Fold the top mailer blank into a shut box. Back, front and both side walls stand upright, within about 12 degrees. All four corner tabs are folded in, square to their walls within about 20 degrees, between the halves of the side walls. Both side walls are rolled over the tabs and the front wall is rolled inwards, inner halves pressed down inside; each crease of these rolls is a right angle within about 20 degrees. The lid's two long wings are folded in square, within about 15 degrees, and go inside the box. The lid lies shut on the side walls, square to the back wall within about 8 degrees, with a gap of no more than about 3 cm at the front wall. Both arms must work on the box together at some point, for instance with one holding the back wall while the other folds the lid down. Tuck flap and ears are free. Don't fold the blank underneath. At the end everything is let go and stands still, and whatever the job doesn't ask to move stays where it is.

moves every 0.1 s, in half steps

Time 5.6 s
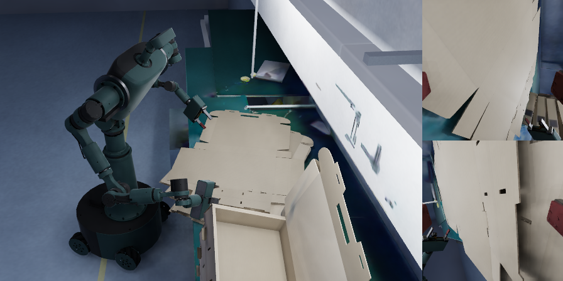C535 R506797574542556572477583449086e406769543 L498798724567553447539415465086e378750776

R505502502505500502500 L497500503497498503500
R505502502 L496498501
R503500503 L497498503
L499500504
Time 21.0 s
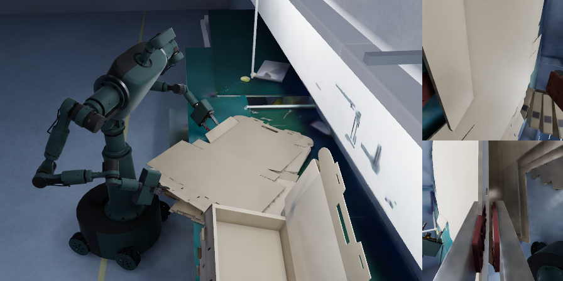C535 R453804593571554545465583456004e329765568 L507802718559553439543415468079e393764782

L512482491494512502500
L503498497495512504479
L496512501493512505480
L496516501495512504493
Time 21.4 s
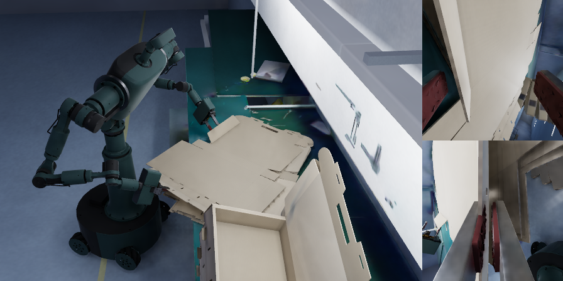C535 R453804593571554545465583456004e329765568 L507801718553551432542415469061e400766793

L496512501497508503500
L497508503496506501479
L497510503497508503479
L496512501497510503492
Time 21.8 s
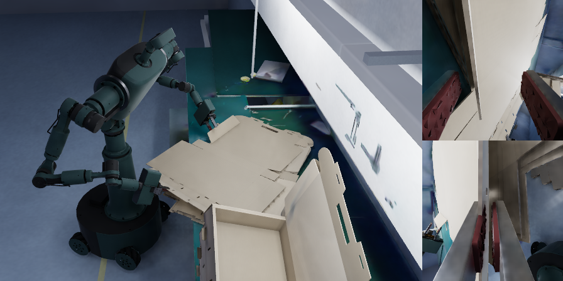C535 R453804593571554545465583456004e329765568 L506804718546550427543415469041e407764803

L496510501496508501500
L497510503496506501500
L498506501
L498504501500502500479
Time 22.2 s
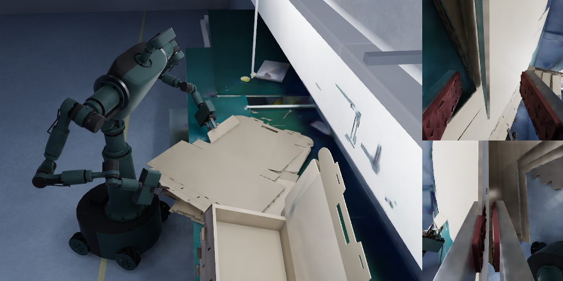C535 R453804593571554545465583456004e329765568 L506805718543549424542415469033e411763810

L497506503500500500480
L495508504500500500493
L495508504
L497506503
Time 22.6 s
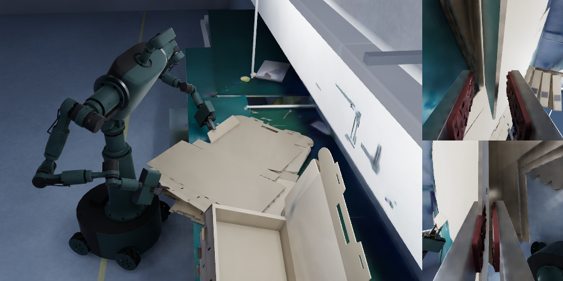C535 R453804593571554545465583456004e329765568 L505806719543549424542415469021e411762811

L496506501500500500479
L496506501500500500479
L497508503500500500494
L497508503
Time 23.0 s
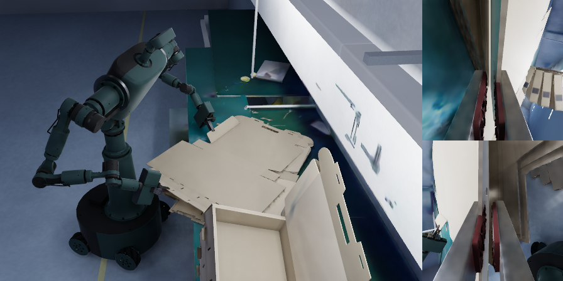C535 R453804593571554545465583456004e329765568 L505808719543549424542415468004e411761812

L496506501
hold
hold
hold
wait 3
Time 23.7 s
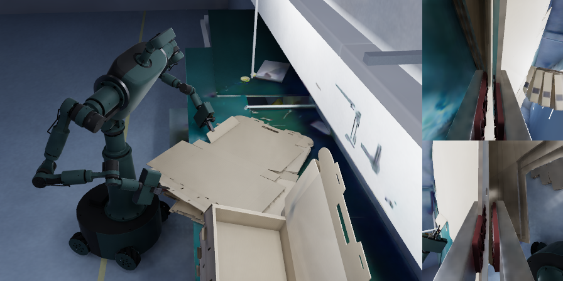C535 R453804593571554545465583456004e329765568 L504809720543549424541415468004e411761812

R504492505494502507497
R508482510485502512497
R510478511483500513497
R508482510489500510497
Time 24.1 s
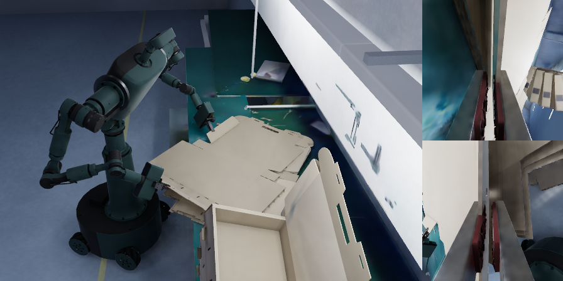C535 R454801594566564539458575448004e335770573 L504809720543549424541415468004e411761812

R508482510488500509497
R509480512485500512497
R510478511483498513497
R509482507488498509497
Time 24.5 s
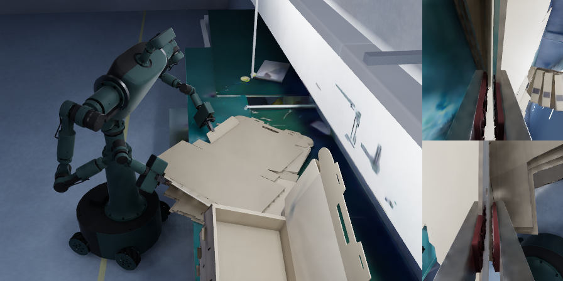C535 R456797597560573532452565441004e347776574 L504809720543549424541415468004e411761812

R510484511488500509497
R512484515483500513497
R514482516481500513497
R510486511490500508497
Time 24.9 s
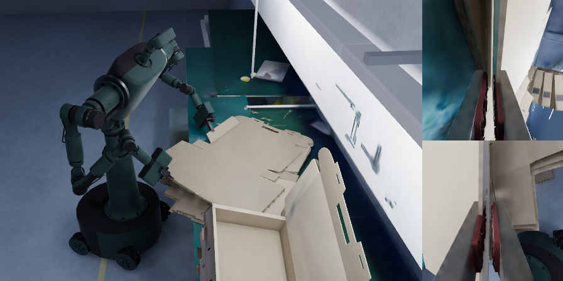C535 R458794599553582523447553434004e364781576 L504809720543549424541415468004e411761812

R510486511490500508497
R511486513483500513497
R514482516481500513497
R510488509490500508497
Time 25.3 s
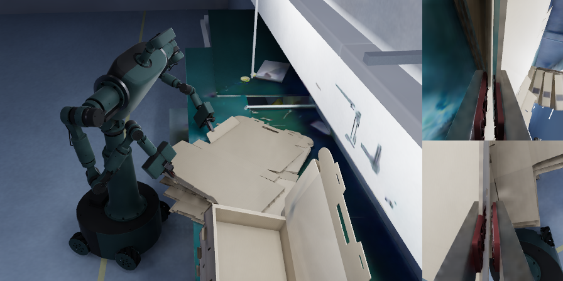C535 R460791602546588514443541429004e382783580 L504809720543549424541415468004e411761812

R512490510489500506497
R514490516483500513497
R518486521481498513497
R510490511489500506497
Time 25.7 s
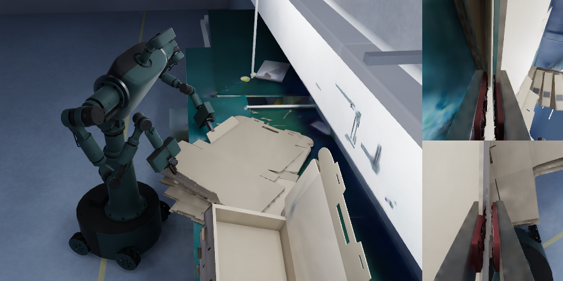C535 R462789605538592505440528425004e396781585 L504809720543549424541415468004e411761812

R510492511490500508497
R514492516484500514497
R518486519481500513497
R509492512489500506497
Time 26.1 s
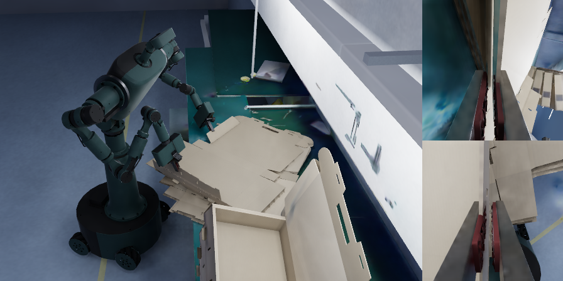C535 R464787608530595495438515423004e406778590 L504809720543549424541415468004e411761812

R509496514490498508497e522488532
R515496518483498513497e536480546
R518494521481500513497
R509498514488500509497
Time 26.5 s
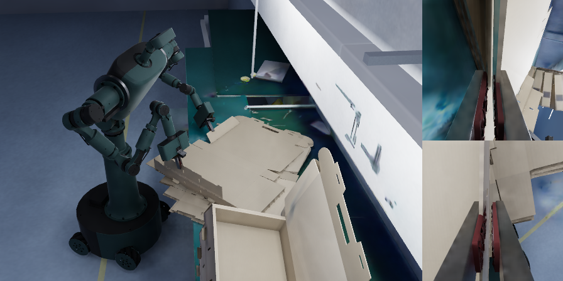C535 R467786611522596484437501422004e414774598 L504809720543549424541415468004e411761812

R509498514488500509497
R515496518483500513497
R516494522482498515497e523474551
R510496511490498508497e505484543
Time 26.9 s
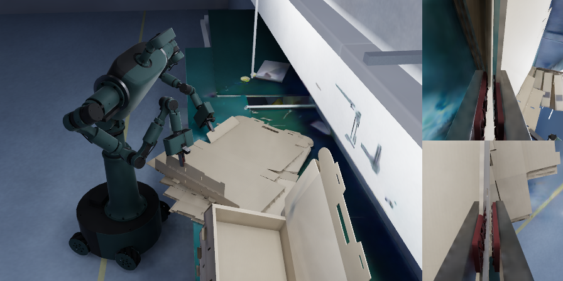C535 R470786615514595473438487423004e418770605 L504809720543549424542415469004e411761812

R505502507500500500514
R505506509504500499510
R507506508503500497515
R507504508503500497511e484502521
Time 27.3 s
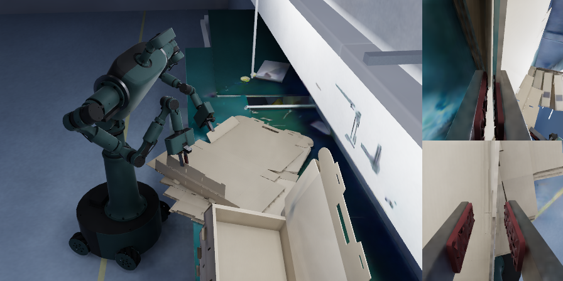C535 R472786616515595474439489422024e418770607 L504809720543549424542415469004e411761812

R514504508506502498522e488498526
R521504511508502499518
R525504510506500500506
R525504510506500500500
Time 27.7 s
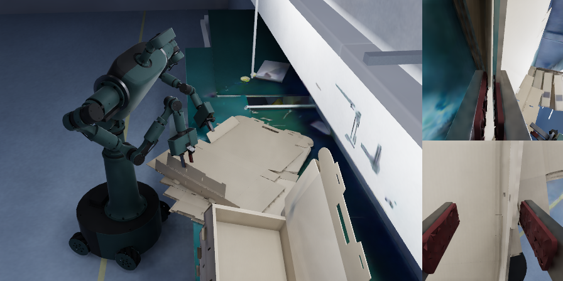C535 R476788618515597479439493421044e417769610 L504809720543549424542415469004e411761812

R520502508e499492520
R519504506504502501514e497492522
R522506509506502500514
R525508510506500500500
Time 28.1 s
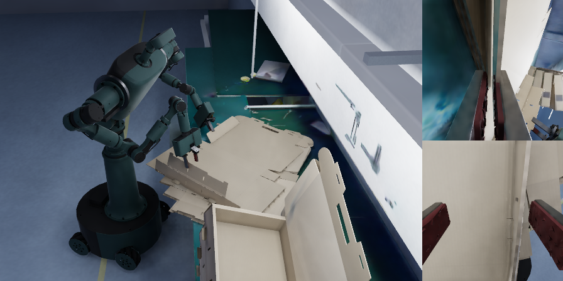C535 R480788620515597482438495421058e418767613 L504809720543549424542415469004e411761812

R526508507507500502500
R519506506
R518506504504502501508e500492517
R523510504506502500508e501492519
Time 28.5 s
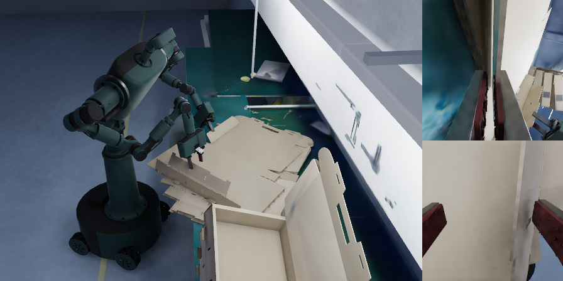C535 R485790621514598487438499421064e420766614 L504809720543549424542415469004e411761812

R523514504505502502500
R523514504505500502500
R513506502
R513508500503500501500
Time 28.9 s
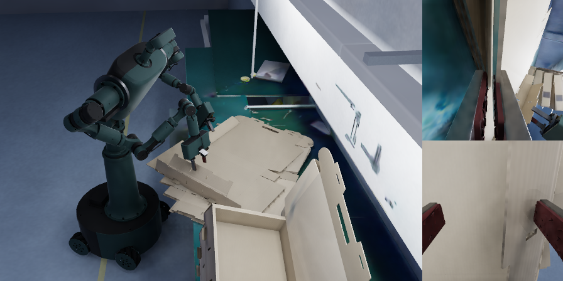C535 R488793622513599490438500421066e421765615 L504809720543549424542415468004e411761812

R518516498503500503500e506492511
R520518497501500504500e507490512
R513512502
R505494496503502501500
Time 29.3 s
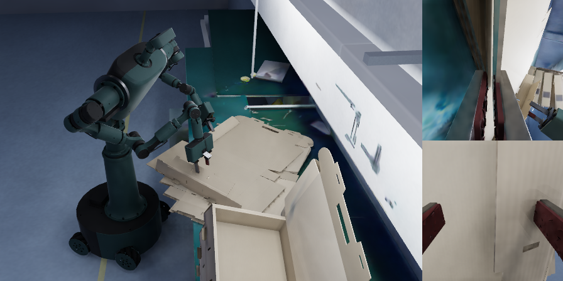C535 R492796621511599491438500421066e423763616 L504809720543549424542415468004e411761812

R501478491
R501478491
R500478494
R499476492501500502500
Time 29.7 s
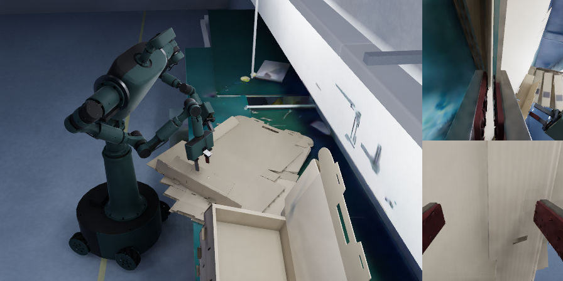C535 R492791620510599492438500421066e425762615 L504809720543549424542415468004e411761812

R501478491
R498490484e502496506
R494500477501500502500e497502503
R491502476503502503500
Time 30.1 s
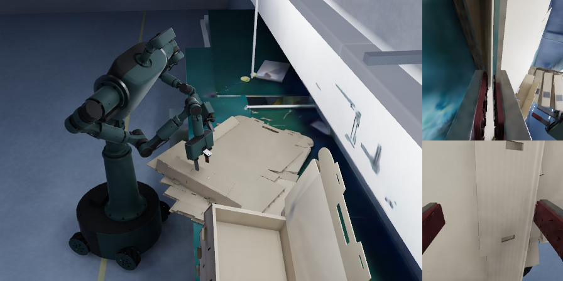C535 R491789616509599493439500421066e427761615 L504809720543549424542415468004e411761812

R492500477
R493502475
R492502473501500502500
R490502474501500504500
